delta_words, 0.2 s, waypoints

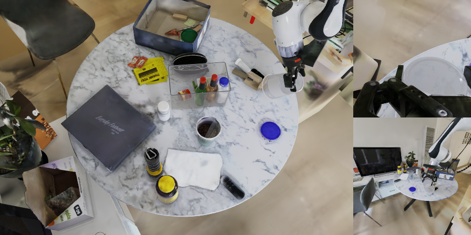R 495 941 630, 43 85 -30, -56 -1 -83, 87. Camera 1094, 0 89 45, 100 0 0

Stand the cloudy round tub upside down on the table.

R right 3 up 15 near 30 tipnear 9 ccw 1 tipright 14 close 40
